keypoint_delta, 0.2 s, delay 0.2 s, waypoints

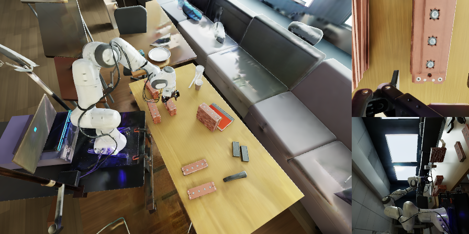R -35 1029 798, 2 100 0, 89 -1 46, 89. Camera 1173, 1 84 54, 100 -1 0

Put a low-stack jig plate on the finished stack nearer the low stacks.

R489508530499498506492501499
